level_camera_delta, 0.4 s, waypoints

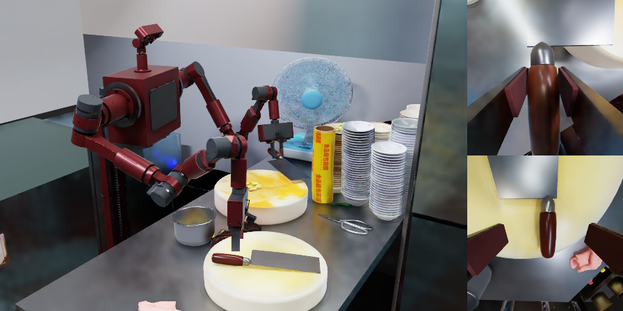R 12 731 1263, -1 99 -15, -12 -15 -98, 92. L 202 758 2076, 9 95 -31, -91 -5 -41, 33. Camera 874, 0 34 94, 100 0 0

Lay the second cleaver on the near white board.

R499502500500501500501 L516497351498541497467
